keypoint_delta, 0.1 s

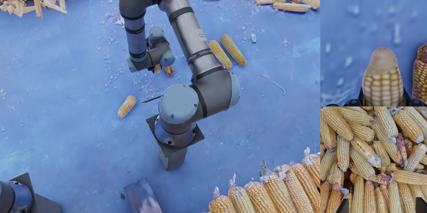R -385 567 -236, 20 89 -42, -90 -1 -45, 87. L -19 1350 903, 0 100 0, 90 0 43, 47. Camera 1410, 0 90 44, 100 0 0

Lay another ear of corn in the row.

R500500500504500502496500498 L501500504464500482537500518
